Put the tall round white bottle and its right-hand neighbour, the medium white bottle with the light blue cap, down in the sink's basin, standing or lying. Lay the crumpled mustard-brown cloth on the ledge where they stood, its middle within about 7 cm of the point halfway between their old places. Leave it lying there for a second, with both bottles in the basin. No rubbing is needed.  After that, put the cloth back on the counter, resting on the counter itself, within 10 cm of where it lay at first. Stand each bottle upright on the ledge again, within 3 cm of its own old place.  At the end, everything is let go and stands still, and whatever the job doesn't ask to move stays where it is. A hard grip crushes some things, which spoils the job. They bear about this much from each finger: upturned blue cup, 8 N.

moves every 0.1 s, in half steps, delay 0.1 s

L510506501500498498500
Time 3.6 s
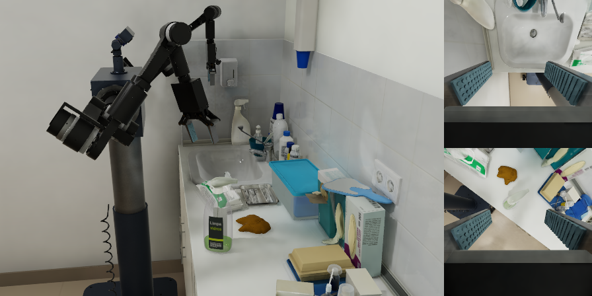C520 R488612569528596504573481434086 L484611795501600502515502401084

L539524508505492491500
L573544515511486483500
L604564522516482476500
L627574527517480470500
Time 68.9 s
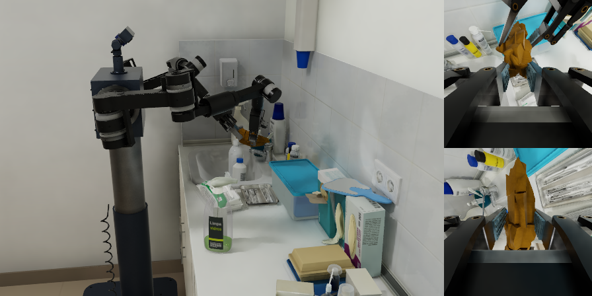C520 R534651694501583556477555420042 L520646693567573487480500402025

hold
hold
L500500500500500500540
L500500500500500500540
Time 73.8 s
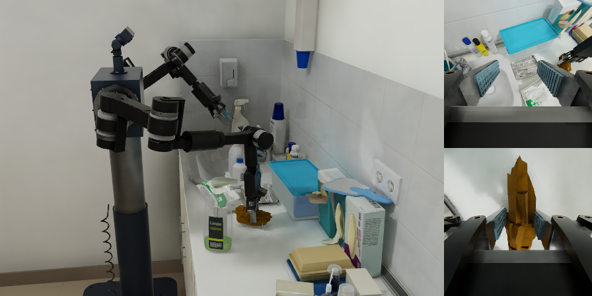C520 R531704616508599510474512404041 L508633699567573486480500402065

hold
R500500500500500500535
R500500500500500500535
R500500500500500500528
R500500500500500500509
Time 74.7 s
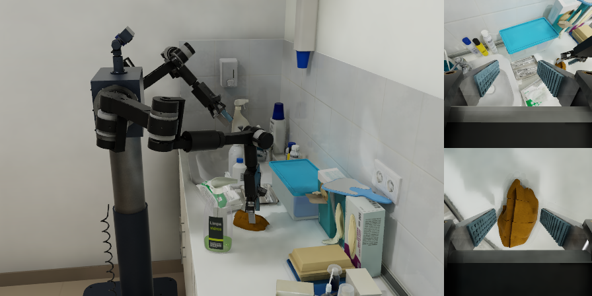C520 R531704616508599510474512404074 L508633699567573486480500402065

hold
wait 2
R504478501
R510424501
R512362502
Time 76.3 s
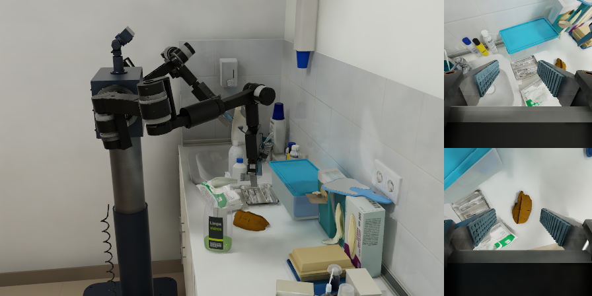C520 R532666616509599510474512404074 L508633700567573487481500402065

L538524570500452512500
L536534596504436517500
L522540609505426519500
L502540607507424517500
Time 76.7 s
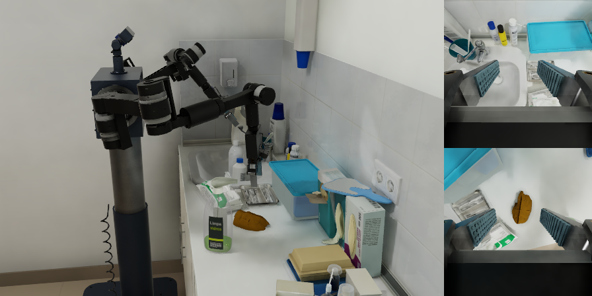C520 R532666616509599510474512404074 L515638717559580513521500402065

L482534594508430515500
L471526570508444511500
L478516541507466507500
L490506515504488503500
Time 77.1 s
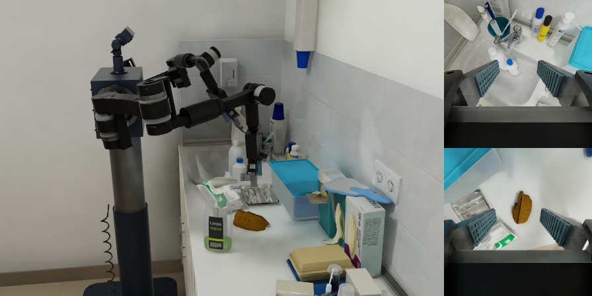C520 R532666616509599510474512404074 L512644735539583540562509422065

hold
hold
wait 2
L509518505498494500500
L531566521493474495500
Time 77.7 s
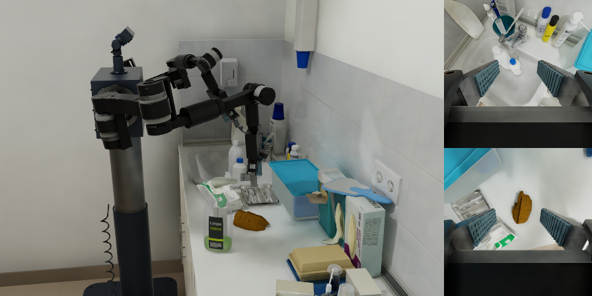C520 R532666616509599510474512404074 L511646736536583543566510425065

L546624543491454491500
L541670563496444489500
L519686574500446490500
L497668570503456492500
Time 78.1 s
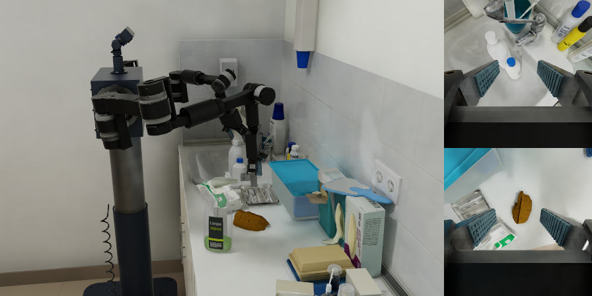C520 R532666616509599510474512404074 L519673747527582550587500451065

L489610549505472497500
L491544517502490498500
L498510502
hold
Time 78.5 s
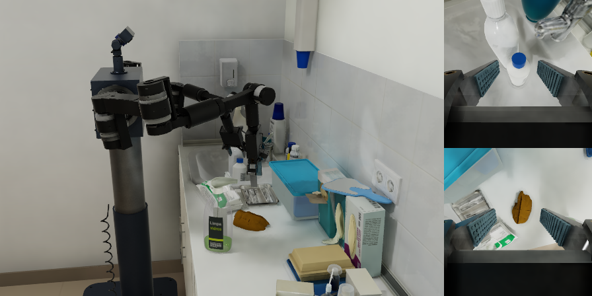C520 R532666616509599510474512404074 L518692755521581555594499467065

hold
hold
L509522518502500500500
L521566550508498499500
L518576557508500499500
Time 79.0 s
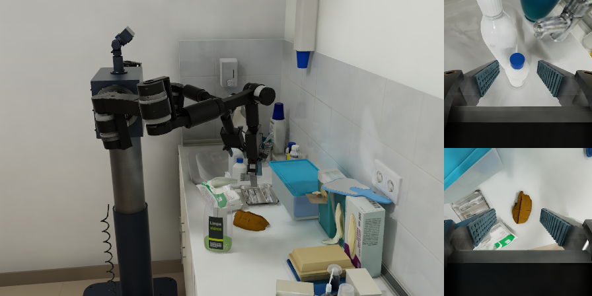C520 R532666616509599510474512404074 L520695757521580557594498467065

L506540529
L501508508
hold
hold
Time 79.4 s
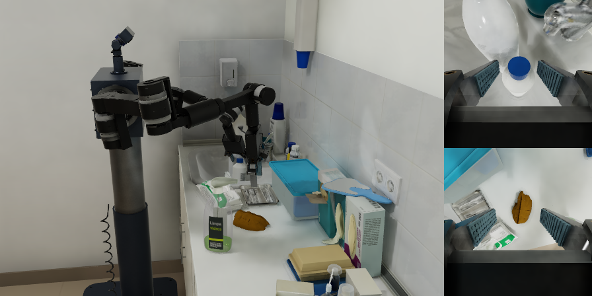C520 R532666616509599510474512404074 L521703763521578559594499467065

hold
L500502500500500500493
L500500500500500500493
L500500500500500500486
L500500500500500500486
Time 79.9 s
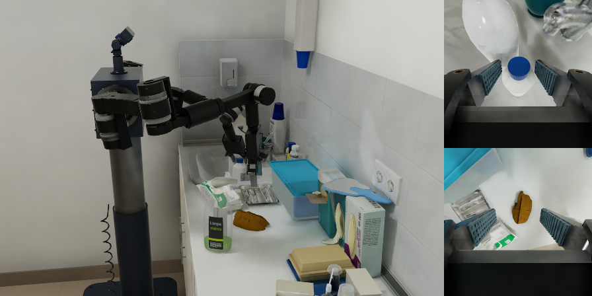C520 R532666616509599510474512404074 L521703763521578559594499467054

L500500500500500500486
L500500500500500500486
L500500500500500500486
L500500500500500500486
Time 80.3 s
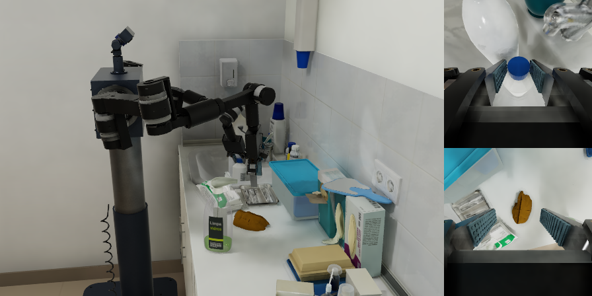C520 R532666616509599510474512404074 L521703763521578559594499467039

L500500500500500500486
L500500500500500500493
L500500500500500500493
L500500500500500500493
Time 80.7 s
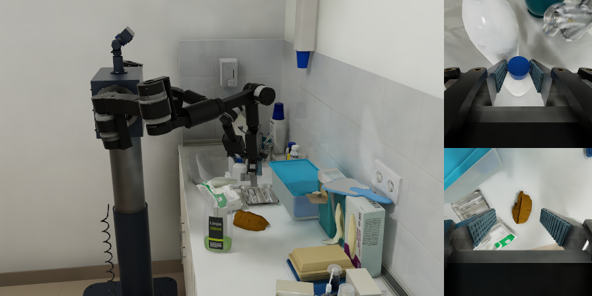C520 R532666616509599510474512404074 L521703763521578559594499467038

hold
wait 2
L505486495500502502490
L513448478497512504490
L520398461493526505490
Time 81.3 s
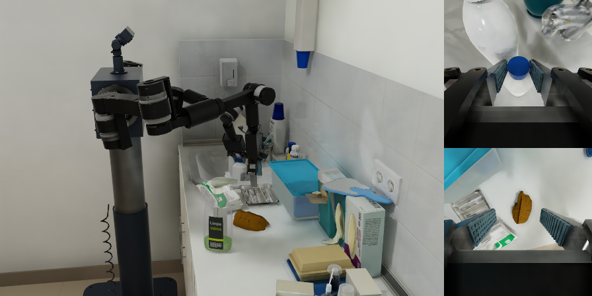C520 R532666616509599510474512404074 L522700762521579558594500465038

L514356448493538509490
L500332447496546512490
L478326446500552510490
L458338455504552511490
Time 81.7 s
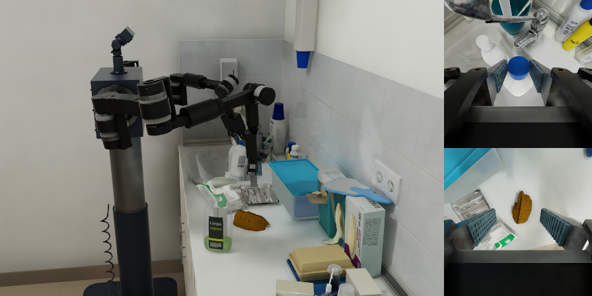C520 R532666616509599510474512404074 L522670750531583547578506438038

L446362468507546509490
L448396480507536507490
L465440491505522505490
L486476498502508500490
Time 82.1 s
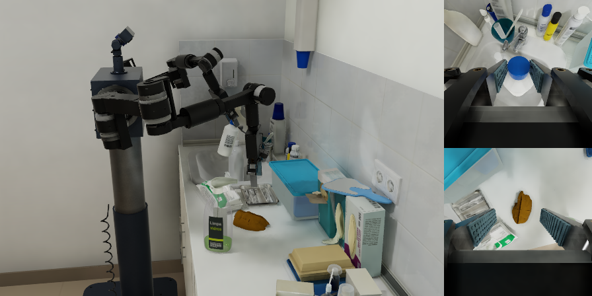C520 R532666616509599510474512404074 L512645744539583539555514417038

L498494500
hold
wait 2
L510500500
L536496499496506499490
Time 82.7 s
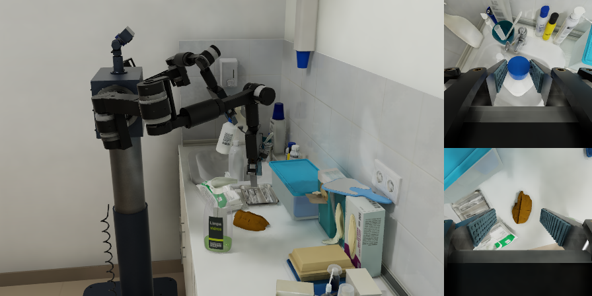C520 R532666616509599510474512404074 L512644744539583539553514417038

L570490503490512499490
L603480512486514496490
L630470526485518492490
L645458542488520486490
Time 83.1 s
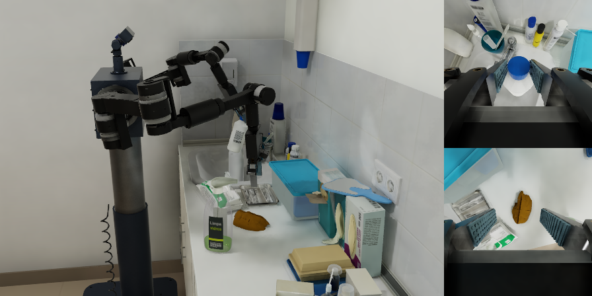C520 R532666616509599510474512404074 L529641745545585529544507410038

L654446564491518480490
L653438584493516479490
L641436600497514477490
L621436607504512476490
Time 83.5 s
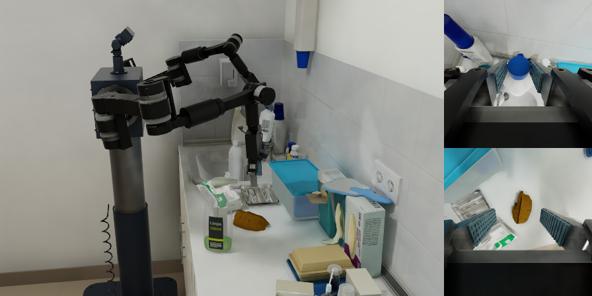C520 R532666616509599510474512404074 L560629759559579516530497405038

L598442604505508479490
L570454585504504484490
L540474555503502490490
L515490520
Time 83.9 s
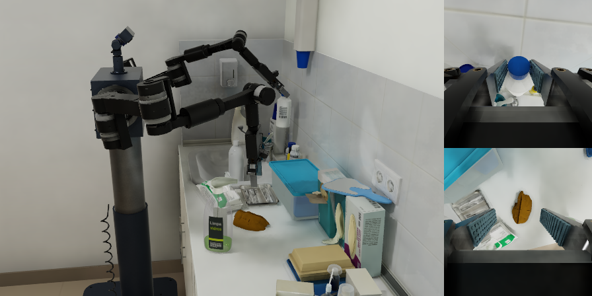C520 R532666616509599510474512404074 L579619779570570516525497403038

L503498505
hold
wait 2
L506526501
L516592504502502502490
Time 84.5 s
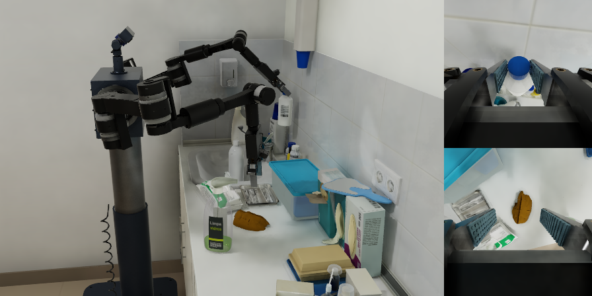C520 R532666616509599510474512404074 L580618780571569516524497403038

L519664505503504505490
L514700502503504505490
L501688494501504504490
L495628493501504504490
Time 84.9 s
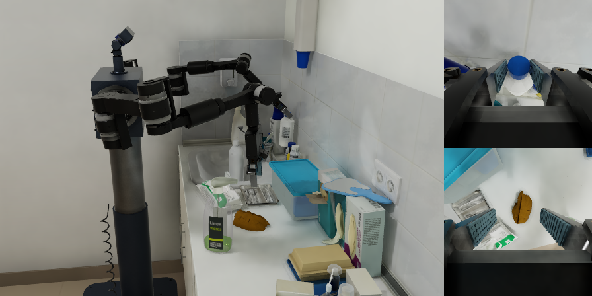C520 R532666616509599510474512404074 L583651780570570515522499402038

L496554497
L498510498
hold
hold
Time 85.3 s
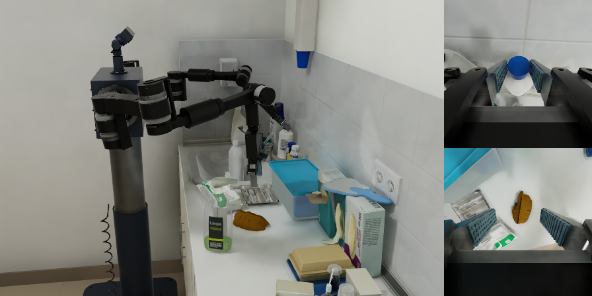C520 R532666616509599510474512404074 L583663779569571514520500402038

hold
L500518498
L501550490
L502554486
L501530490
L500506498
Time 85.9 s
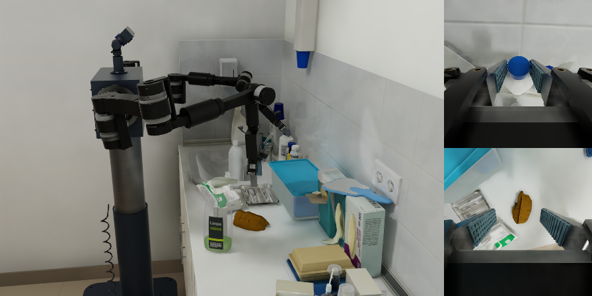C520 R532666616509599510474512404074 L583671778569571515520500402038

hold
hold
hold
L500502500500500500523
L500500500500500500523
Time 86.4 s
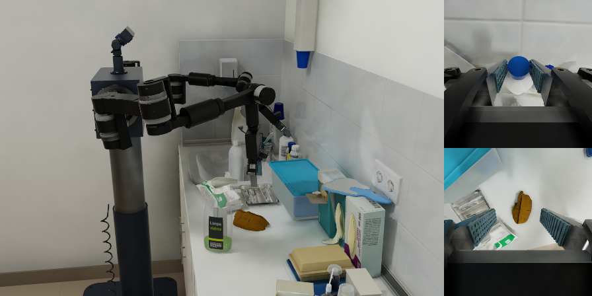C520 R532666616509599510474512404074 L583671778569571515520500402039

L500500500500500500519
L500500500500500500506
hold
hold
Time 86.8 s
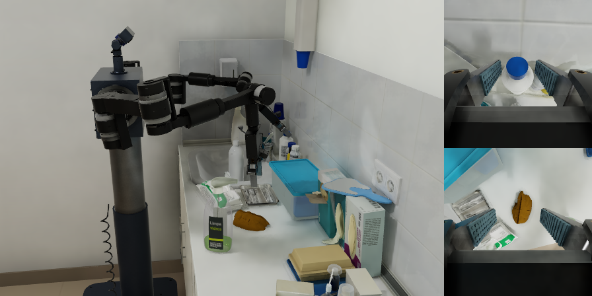C520 R532666616509599510474512404074 L583671778569571515520500402058

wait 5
L494494499
L481478493
L463460490
L453450493
L452454497
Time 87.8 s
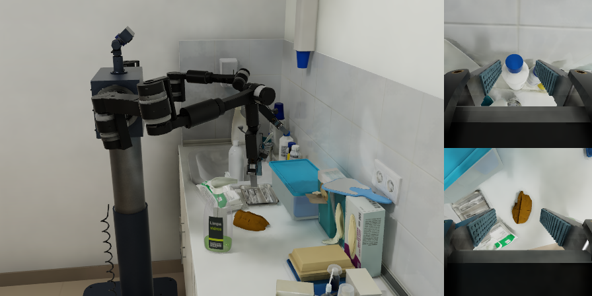C520 R532666616509599510474512404074 L578665775569571514520500402058

L468470499
L488488502
L498498500
L500500500
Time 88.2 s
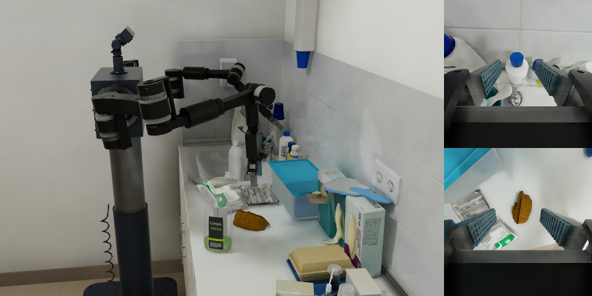C520 R532666616509599510474512404074 L572660775569571514520500402058

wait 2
L492498501
L469498501497494504500
L441498503497488508500
L414496507497484510500
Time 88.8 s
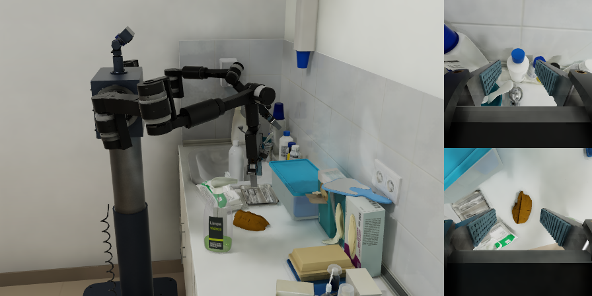C520 R532666616509599510474512404074 L568660775567572516523500403058

L393494514499480510500
L377492522500478510500
L368490529500476510500
L369488535503474509500
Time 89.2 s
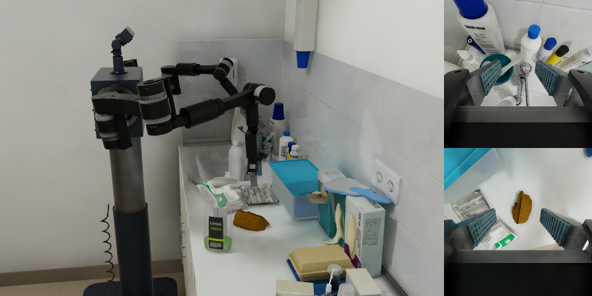C520 R532666616509599510474512404074 L540659779557578526541501409058

L375486536505476505500
L392486534506480503500
L419490528506484501500
L451494517504490501500
